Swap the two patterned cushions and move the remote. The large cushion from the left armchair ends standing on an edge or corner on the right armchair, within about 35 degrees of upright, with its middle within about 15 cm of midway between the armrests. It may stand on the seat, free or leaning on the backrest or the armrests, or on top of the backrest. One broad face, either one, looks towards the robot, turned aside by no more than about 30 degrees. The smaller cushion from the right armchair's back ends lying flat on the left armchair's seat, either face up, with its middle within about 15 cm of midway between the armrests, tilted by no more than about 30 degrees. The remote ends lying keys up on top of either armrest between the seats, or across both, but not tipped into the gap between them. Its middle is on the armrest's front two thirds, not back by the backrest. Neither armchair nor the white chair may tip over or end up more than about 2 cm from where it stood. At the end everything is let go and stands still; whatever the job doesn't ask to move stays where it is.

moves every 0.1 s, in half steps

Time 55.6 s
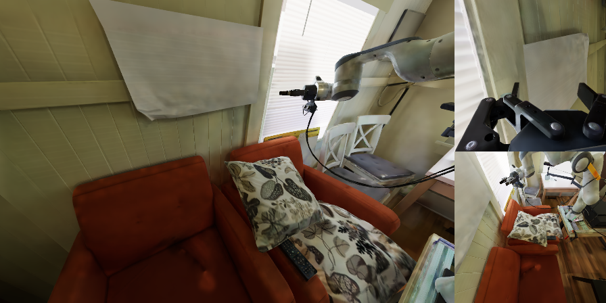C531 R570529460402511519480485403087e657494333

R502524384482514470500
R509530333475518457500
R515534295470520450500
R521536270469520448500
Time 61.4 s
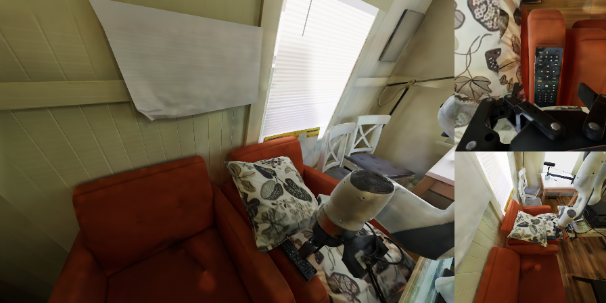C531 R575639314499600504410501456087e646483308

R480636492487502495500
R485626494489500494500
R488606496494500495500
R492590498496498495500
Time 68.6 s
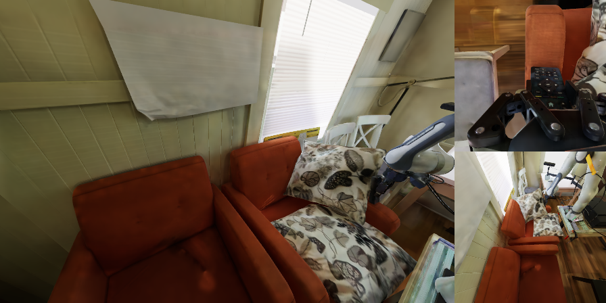C531 R715647390502600498410501456055e691489326

R541460438
R556452423
R578448419498490499490
R595444421496486498490
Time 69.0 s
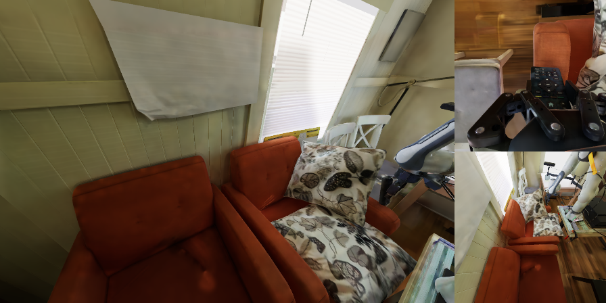C531 R724642384503600499410502456055e693487322

R602454452496474495490
R604466482492464494490
R600478512493458492490
R599488531491456491490
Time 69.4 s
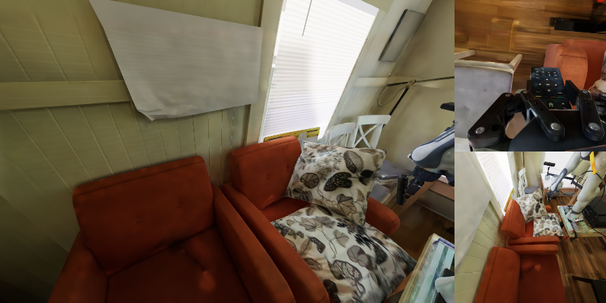C531 R739637383508600499418506443055e696485318

R602500542491454491490
R606512544489454490490
R609520546489454490490
R612524545488454489490
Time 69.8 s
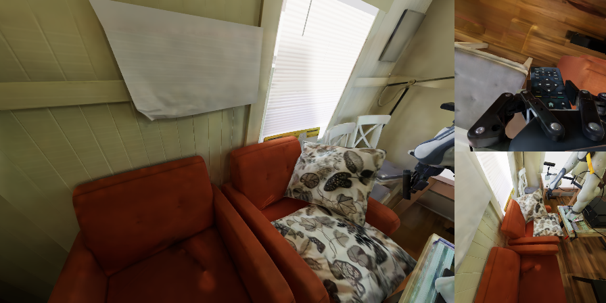C531 R753635391515599500433510426055e699489322

R609526546488454489490
R605526546488454489490
R598528547488454489490
R593528547488454489490
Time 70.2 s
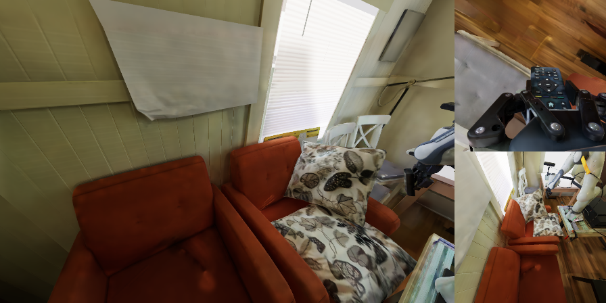C531 R767636399522598501452512413055e705495327

R587532546488454489490
R581536547489454490490
R574540548489454490490
R567544549489454490490
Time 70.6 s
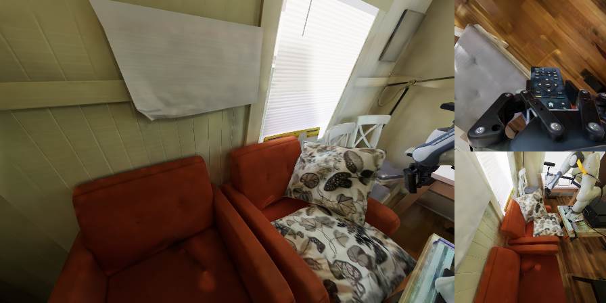C531 R777639406528596503473511404055e709502332

R561548552492454489490
R555550554492454489490
R553552555494452490490
R550554556494452490490
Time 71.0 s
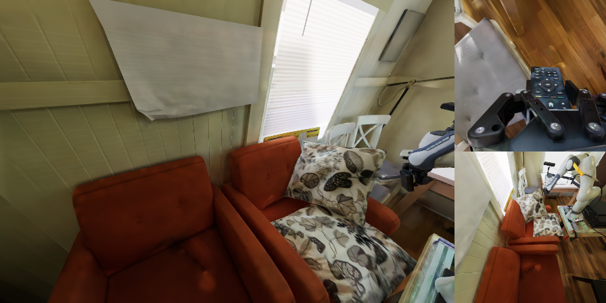C531 R784644414533594507495509401055e713510336

R552552556494452490490
R553552555495454488490
R548558559495454488490
R544566562493454487490
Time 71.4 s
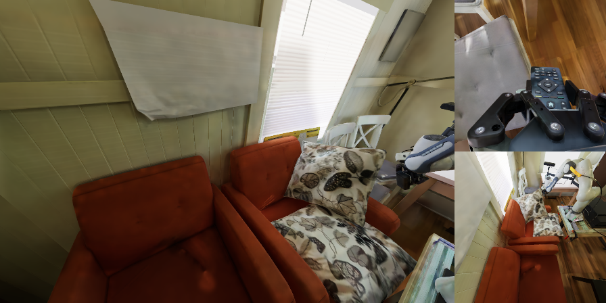C531 R789650422537592512518506402055e717519340

R527584569495456488490
R516600574494458490490
R503606572496464491490
R497604566496470491490
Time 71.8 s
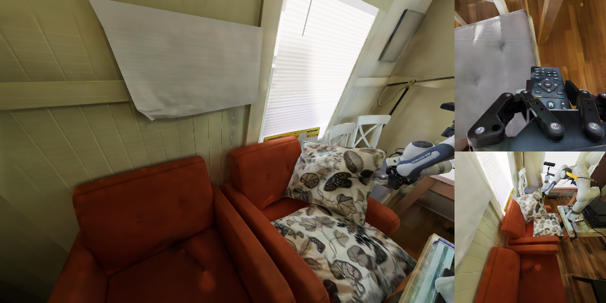C531 R789662432538591517536503407055e719532344

R495590556497476492490
R496576550497480494490
R503558538497484494490
R507544529497486494490
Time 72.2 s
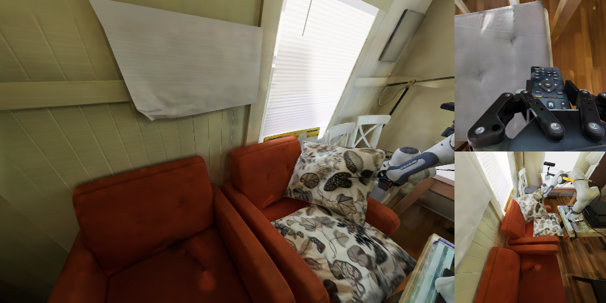C531 R786672439538590520543502410055e719544347

R510530515496490495490
R512520507497492496490
R512514499496494498490
R512510495496494498490
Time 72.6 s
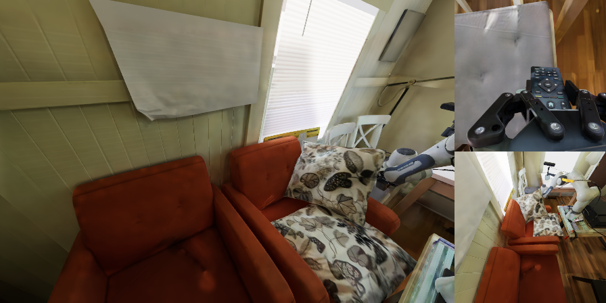C531 R786674441539590522545502411055e719547348

R512510495496494498490
R510512494496496498490
R510512494
R510510494
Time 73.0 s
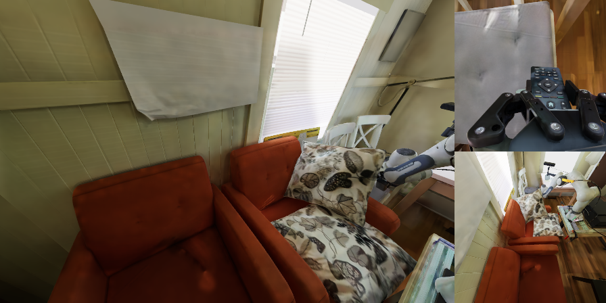C531 R786675441539590521546501411055e719548348

R509506496
R506502497
hold
hold
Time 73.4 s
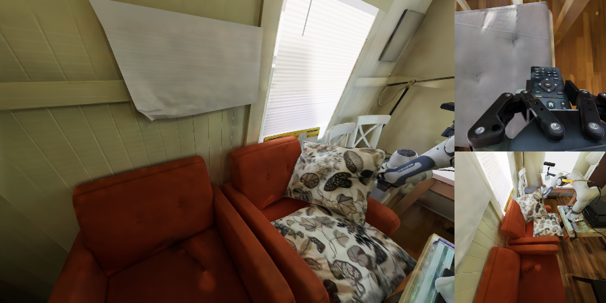C531 R788676440539590521547501412055e719549348

R498498499
R496498500
R496498500
R496498500
R496498500
R496498500
R496498500
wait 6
R500502500
R499508502
R499514506
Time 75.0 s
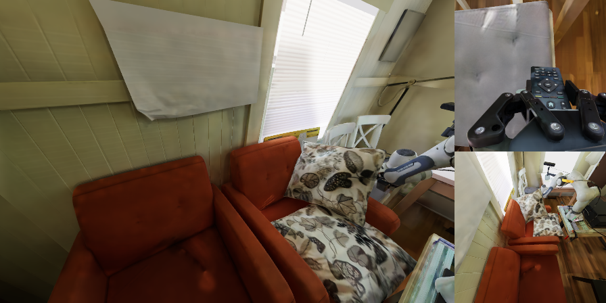C531 R787676440539590521547500412055e719549348

R500518509
R500522513
R501526516
R503526515
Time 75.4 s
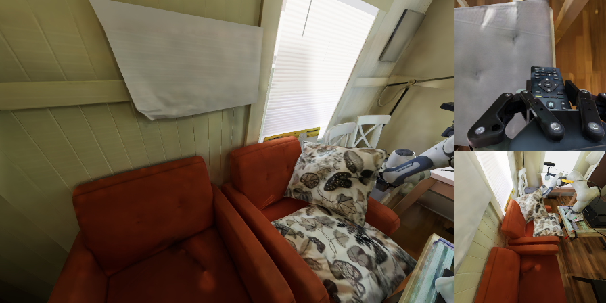C531 R787677441539590520547499412055e719550348

R503528515
R505530516
R504530518
R503532520
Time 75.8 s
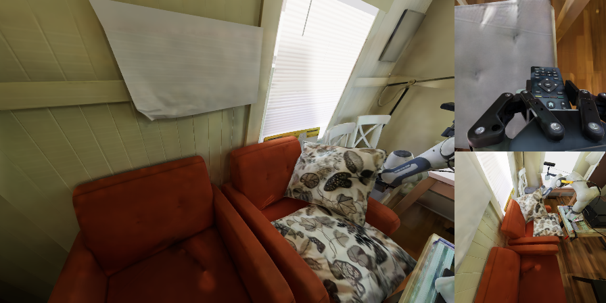C531 R786679442539590520547499412055e719553348

R503532520
R503532520
R504528518
R503528520
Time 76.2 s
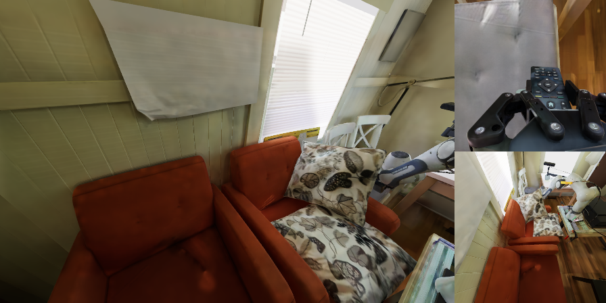C531 R786682443539590520547499411055e719557348

R503528520
R503530520
R501532519
R501534519
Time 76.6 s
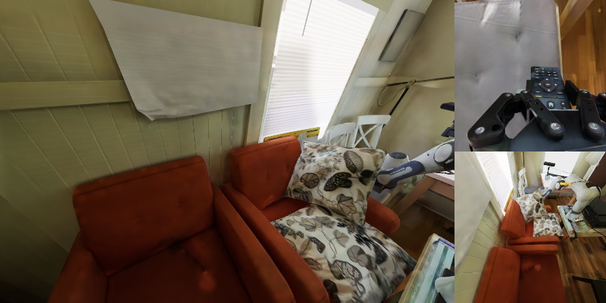C531 R786684444540590520546499411055e718560348

R501534519
R502528517
R501528516
R497528514
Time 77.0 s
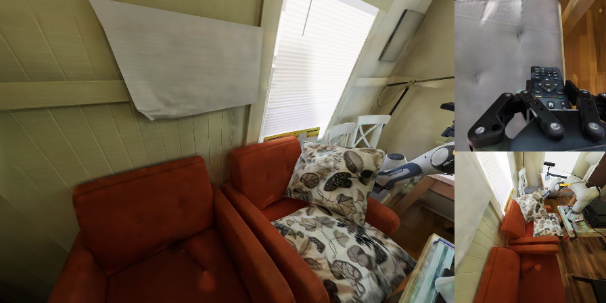C531 R786686445540590520546499411055e718564348

R495530513
R493532512
R493530512
R493530510
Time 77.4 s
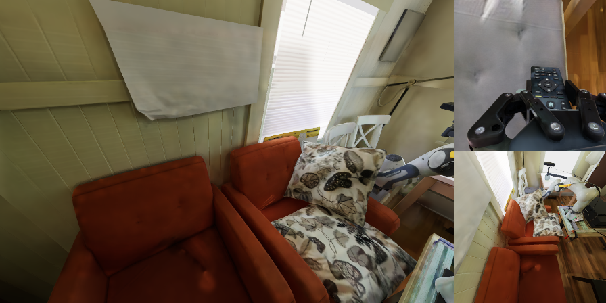C531 R785689446540589520547498412055e717567348

R492530507
R490528506
R489528503
R487526502
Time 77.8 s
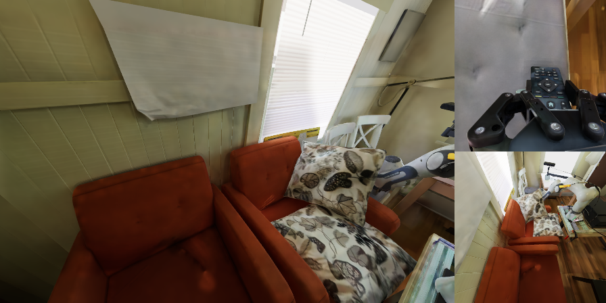C531 R784691445540590519547498412055e717568348

R489524503
R489524503
R488524501
R491524500
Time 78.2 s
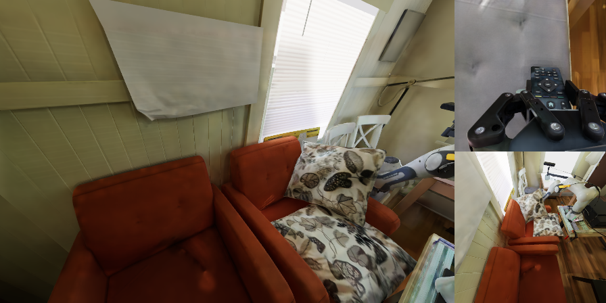C531 R782693445539590519548497412055e716569348

R489524499506502501490
R489526499506502501490
R489524499506502501490
R488524498506504501490
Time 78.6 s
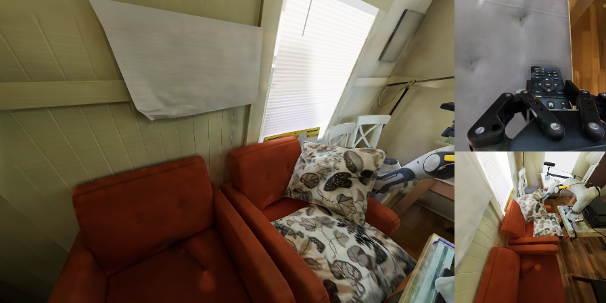C531 R781695444539590519548497412055e716570348

R486524497506504501490
R486524497506504501490
R483526493505502503490
R481530492505502503490
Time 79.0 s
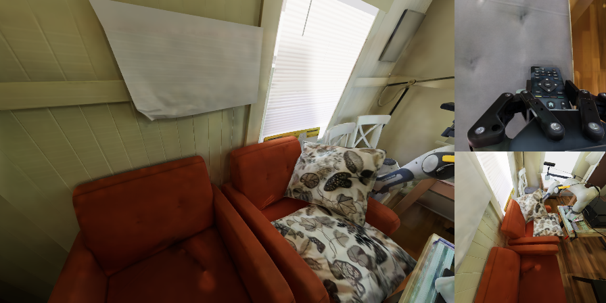C531 R781696444540590519548497412055e715570349

R482530491505502503490
R479534489505502503490
R477536488505502503490
R475538487504504505490
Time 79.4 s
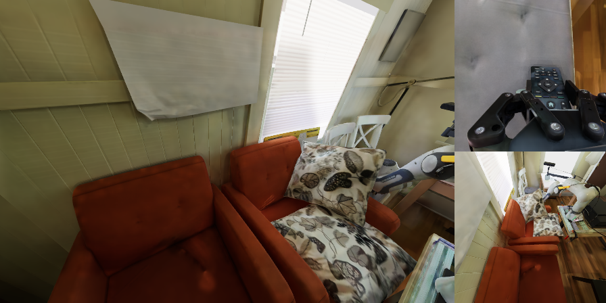C531 R780696444540589520548498412054e715570349

R473540486504504505490
R470544484504502505490
R469546482
R467548481
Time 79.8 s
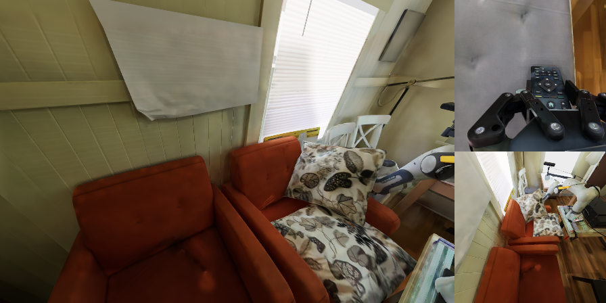C531 R780697444541589520548498412054e714570349

R464552479502502505490
R462554478502502505490
R458558476502502505490
R455562474502502505490
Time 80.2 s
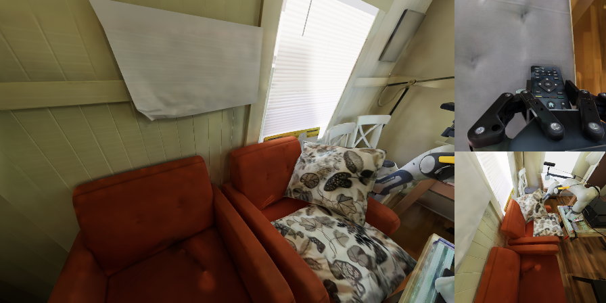C531 R779697444542589521548498412055e714570349

R455562474501502507490
R457562475501502507490
R500500500500500500490
R500500500
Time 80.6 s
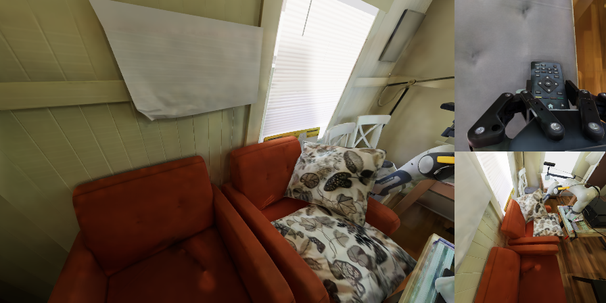C531 R778697444542589521548498412055e713570350

hold
R500504496
R500506496
R500506496
R498512495
R498518495
R497524492499500502490
R497530492
R496536491
R494542490501502503490
R494548490
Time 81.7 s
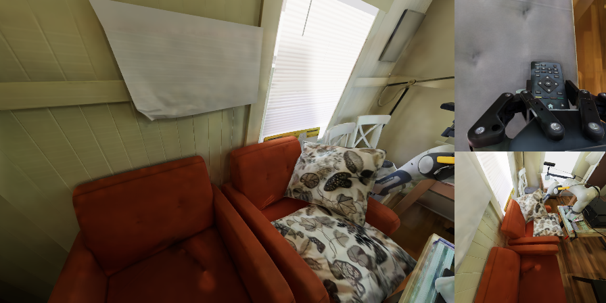C531 R778698444542589521548498412054e713571350

R492552489
R492556489500502504490
R490560488502502505490
R490560488502502505490
